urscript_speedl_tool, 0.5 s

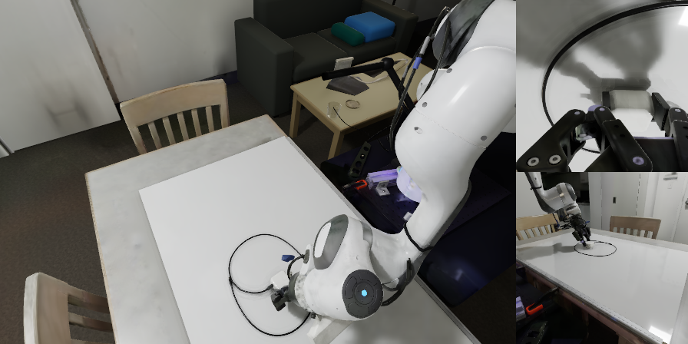R 71 761 291, -26 89 37, -82 0 -57, 46. Camera 788, 0 74 67, 100 0 0

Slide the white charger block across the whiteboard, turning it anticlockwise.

speedl(in_tool([0.001, -0.001, 0.000, 0.00, 0.00, 0.00]), a=5)
rq_move(237)
